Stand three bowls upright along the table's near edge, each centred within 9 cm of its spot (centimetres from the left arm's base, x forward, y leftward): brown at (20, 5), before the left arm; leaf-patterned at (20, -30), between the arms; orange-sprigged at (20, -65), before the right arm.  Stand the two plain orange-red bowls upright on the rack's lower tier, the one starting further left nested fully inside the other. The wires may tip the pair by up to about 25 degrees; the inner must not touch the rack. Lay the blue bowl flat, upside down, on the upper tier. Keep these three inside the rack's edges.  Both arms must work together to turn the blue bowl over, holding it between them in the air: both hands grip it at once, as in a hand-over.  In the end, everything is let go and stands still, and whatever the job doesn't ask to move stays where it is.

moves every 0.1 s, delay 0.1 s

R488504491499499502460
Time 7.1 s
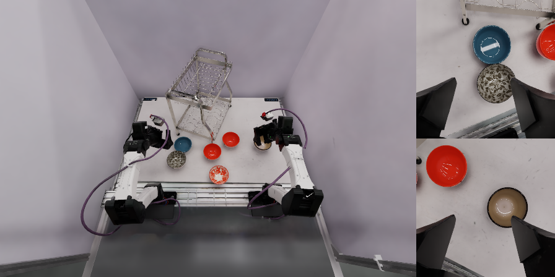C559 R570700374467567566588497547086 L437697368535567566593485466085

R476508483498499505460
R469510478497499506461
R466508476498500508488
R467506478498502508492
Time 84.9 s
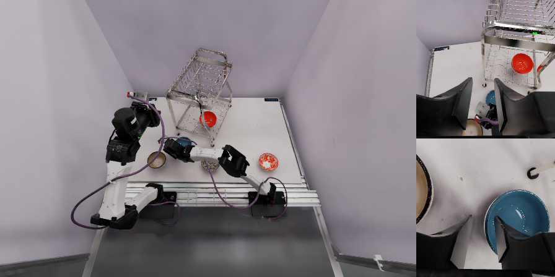C559 R441737371448562558556473579035 L439638373519519596598500481035

R502502503
R501502500
hold
hold
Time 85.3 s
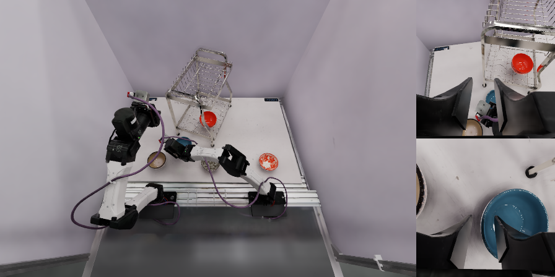C559 R442737372448563558556473578035 L439638373519519596598500481035

hold
R500500499500500500465 L500500500500500500540
R500500499500500500465 L501500500500500500540
R500500499500500500477 L501500500500500500538
R500500500500500500495 L500500500500500500512
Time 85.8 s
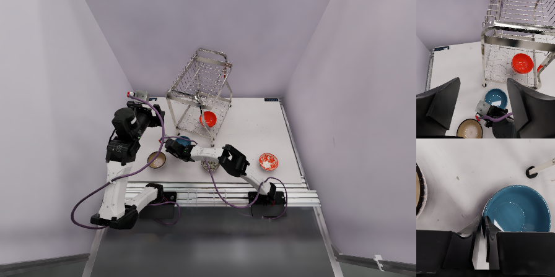C559 R442738372448563558556473579005 L439638373519519596598500481076

R500499500500500500495 L501500500500500500508
R500499500500500500495
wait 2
R500484500
R500469500
R501460500
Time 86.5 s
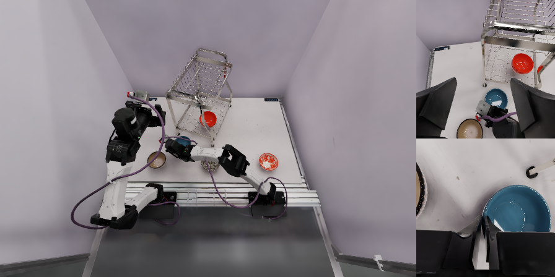C559 R442738372448563558556473579005 L439638373518519597598500482084

R501446500500501502495
R500432501501501505495
R498424502502502507495
R497428503503502508495
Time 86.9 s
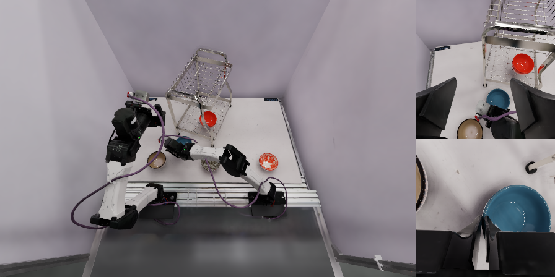C559 R444735371452568556553472580005 L438638373518519597598500482084

R502420501503504513495
R508416499503506517495
R508424499502506516495
R508426499502506516495
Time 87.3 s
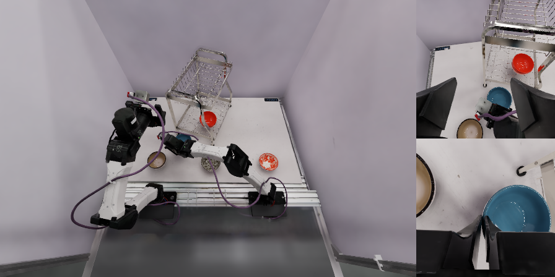C559 R445725370450566556556475579005 L439638373518519597598500482084

R512430499502509521495
R521434496500512524495
R519442497501511521495
R515432500502513527495
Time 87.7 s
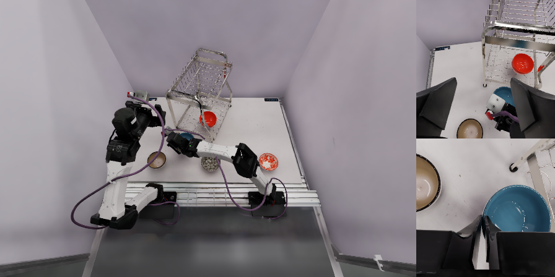C559 R450716367448563557562482576005 L439638373518519597598500482084

R512426503504515532495
R520429500503517534495
R524427500503518536495
R522422501503519538495
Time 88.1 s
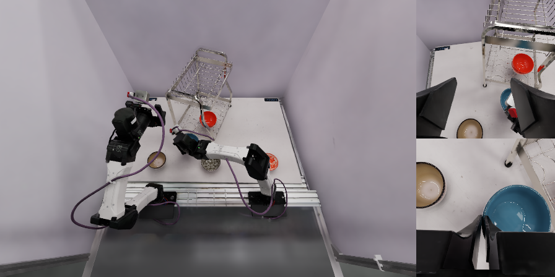C559 R457709364444556561571495570005 L439638373518519597598500482084

R522421501503519539495
R522422501503519539495 L507505499497502492500
R523425499502519539495 L513509498494503485500
R525427498502519538495 L519513497492505478500
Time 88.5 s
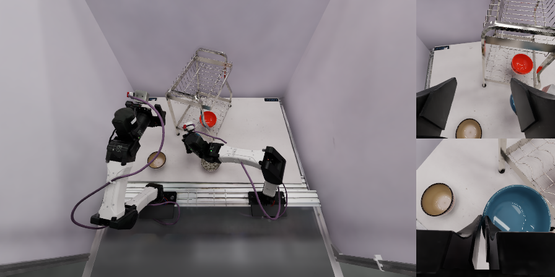C559 R465697363442542569580515558005 L439638373518519597598497482084

R526427498501519538495 L523517496490507475500
R527428498501518538495 L525519495489508473500
R528429496501518538495 L525515494490507472500
R530431496501518538495 L523511493491507471500
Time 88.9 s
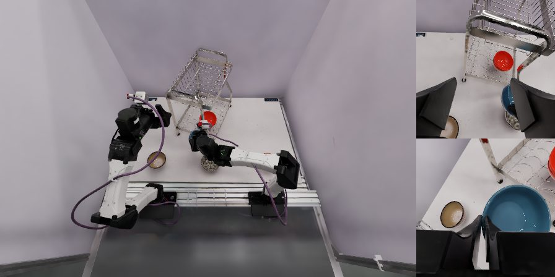C559 R473686362444529578582536545005 L445644372527523593594474479084

R531432496501518538495 L523508493491506471500
R532433497500518538495 L522507494492506471500
R534435497500517538495 L522506495492506471500
R535436497500517537495 L522507495492507471500
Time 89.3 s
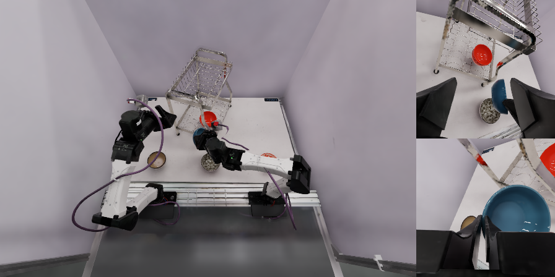C559 R481674361451516586576556533005 L451649371538524589583448479084

R536439497500517537495 L521505495492507471500
R537439496499517537495 L521504494492507471500
R537441496499517537495 L521503494493507471500
R539443495498517536495 L521502494493506471500
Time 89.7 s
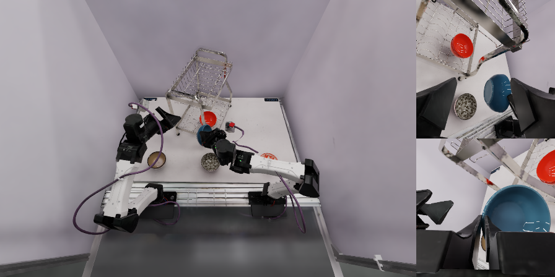C559 R490661360461505592563574523005 L458654370548522585565426483084

R540445495498516536495 L521501494493506471500
R531456497499512529495 L521500494493506471500
R522466498500508521495 L523500493493507471500
R513475499500505515495 L524500492494508471500
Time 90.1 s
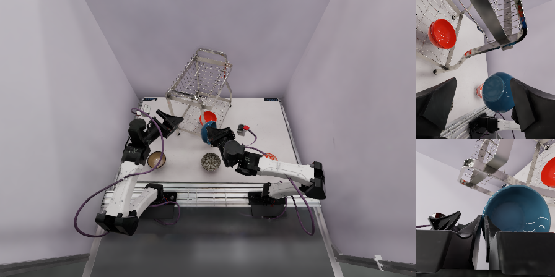C559 R499651359473499596546587514005 L463659370555517582543410490084

R507480498501503511495 L524500492494508471500
R506480497501502510495 L526499492494508471500
R505480497501501510495 L528498492494507470500
R504481497501500509495 L530493492497505477500
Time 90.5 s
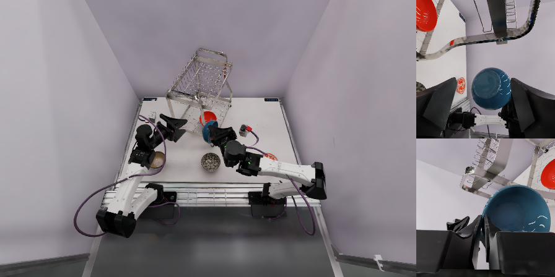C559 R500650360476498597543589512005 L471664368563509577517402498084

R504482498501500508495 L526489494500502484500
R503484498501500506495 L519485498502499490500
R502488499501500504495 L512489503503497494500
R500494500 L509497505501496497500
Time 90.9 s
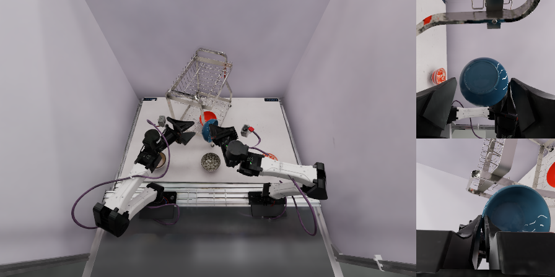C559 R502646359477496597537592513005 L481662364569501573501400500084

L507501506500497498500
R499503500 L507503504
R499503500 L507503504
R499503500 L508504503
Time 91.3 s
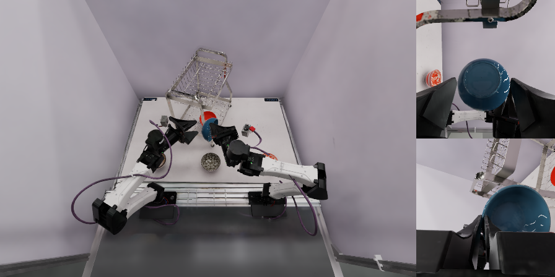C559 R502644359477495597535593513005 L484661365568499573499400499084

R499503500 L507504502
R499503500 L503504503
R499503500 L500503504
R499503500 L499503504
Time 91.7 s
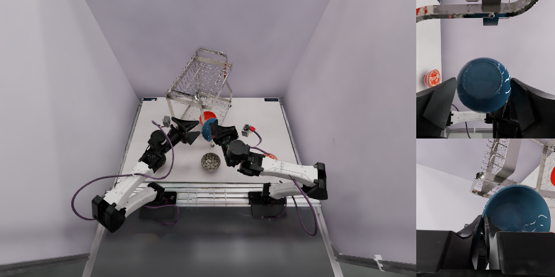C559 R502644359477495597535593513005 L486661364568498574498400499084

R499503500 L499504503
R499503500 L500504503
R499503500 L500503502
R499503500 L500504502
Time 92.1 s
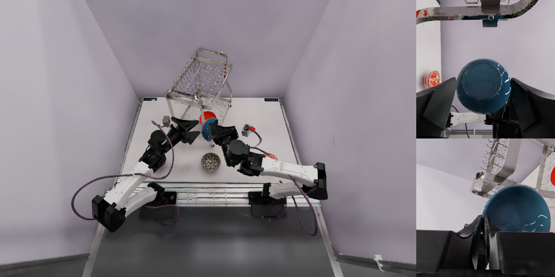C559 R502644359477495597535593513005 L486661365567498574498400499084

R499503500 L500503501
R499503500 L500502500
R499502500
R499502500
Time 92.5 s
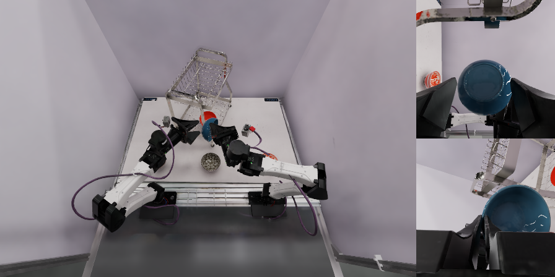C559 R502644359477495597535593513005 L486662365567499575498400500084

R499502500
R499502500
R499502500
R499502500
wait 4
L505501500499500499500
L510501500
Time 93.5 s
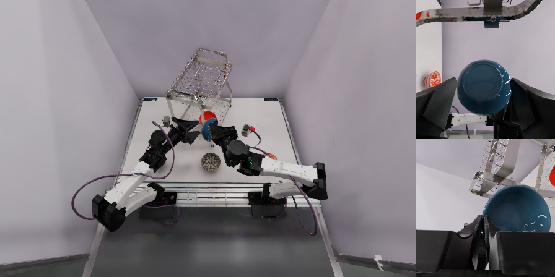C559 R502645359477495597536592513005 L486662365567499575499400499084

L513501500499500498500
L508500502
L505498503499498497500
L504496503499498496500
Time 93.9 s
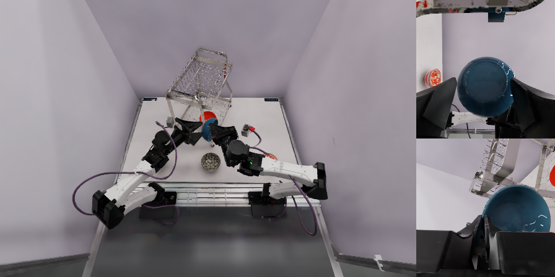C559 R502645359477495597536592513005 L490663364568500574499400500084

L507497502499498496500
L508498502499499496500
L507497502499499496500
L503497503499499496500
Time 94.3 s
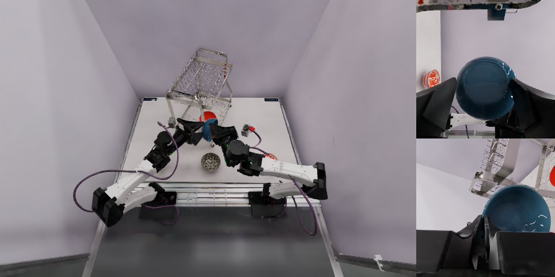C559 R502645359477495597536592513005 L492663364567499574498400500085

L502497502499499497500
L501498502498499497500
L500498501498499497500
L500498501498500497500
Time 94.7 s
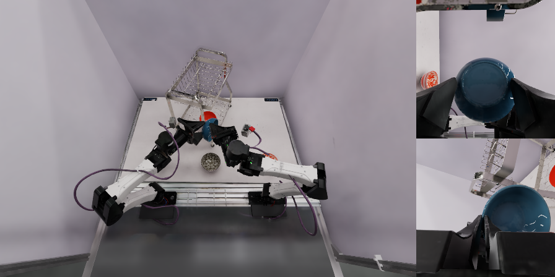C559 R502645359477495597536592513005 L493663365567498575497400500085

L500498501
hold
hold
hold
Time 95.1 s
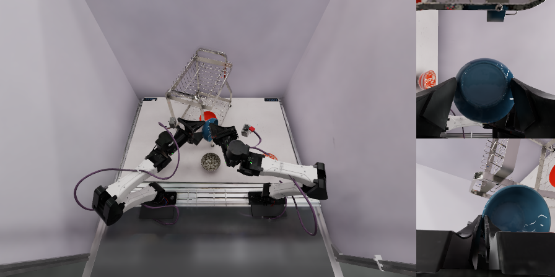C559 R502645359477495597536592513005 L493663365567498575496400501085

hold
hold
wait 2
L500500500501500501495
L500500500501500501495
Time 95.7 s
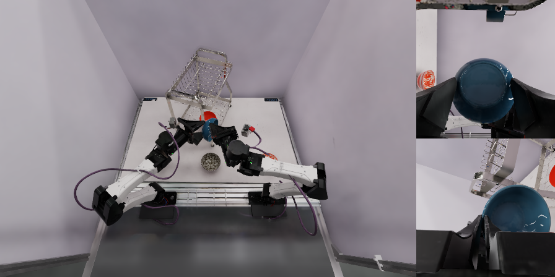C559 R502645359477495597536592513005 L493663365567498575495400502084

L500500500501500500490
L500499499501500500490
L500499499501500500490
L500499499501501500490
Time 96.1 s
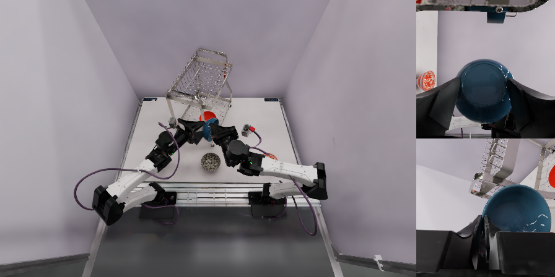C559 R502645359478495597536592513005 L493663365566498575495400502074

L500500499500500500490
L500499499500501500495
L501500498501501500495
L501499499501501501490
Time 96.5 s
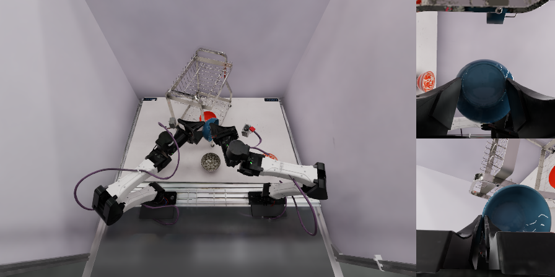C559 R502645359478495597536592513005 L493663365566498575494400502070

L501499498501501501495
L501499498501501501495
L501499498501501501495
L501500498501501501505
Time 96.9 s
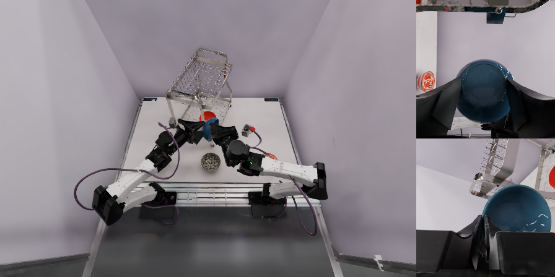C559 R502645359478495597536592513005 L493663365566498575494400502070

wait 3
R499501500500499500531 L500500499501501501490
R499501500500499499531
R499501500500499500527
R503501502 L498496501499498497490
R505501503500503500500 L497493503499497496490
